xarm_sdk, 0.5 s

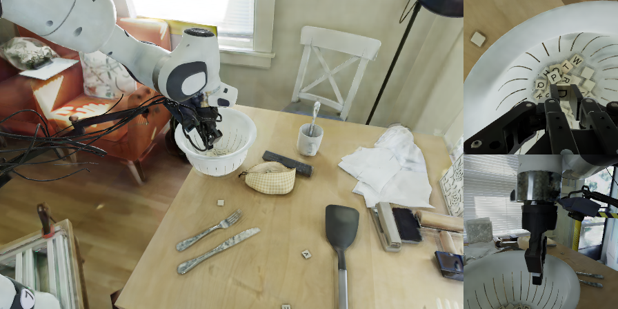R 561 225 141, -1 4 -100, -9 99 4, 17. Camera 328 -348 688, 35 63 -70, 87 -50 -2
arm.set_servo_cartesian([560.5, 225.4, 141.2, 177.9, -0.1, -174.6])
arm.set_gripper_position(165)

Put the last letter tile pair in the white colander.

arm.set_servo_cartesian([578.1, 250.0, 86.5, 180.2, 0.1, -175.8])
arm.set_gripper_position(1)
